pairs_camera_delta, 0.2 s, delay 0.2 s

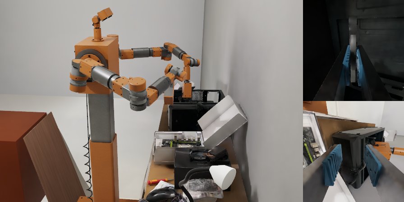R 97 -22 1766, 7 42 90, 8 -91 42, 32. L 214 51 2048, -1 100 2, 2 -2 100, 7. Camera 862, 0 -94 -34

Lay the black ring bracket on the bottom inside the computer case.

R: position x=+0 y=+0 z=+0 grip=+1 | L: position x=+2 y=+11 z=+3 rotation rx=-0.4 ry=-0.4 rz=-0.5 grip=-7
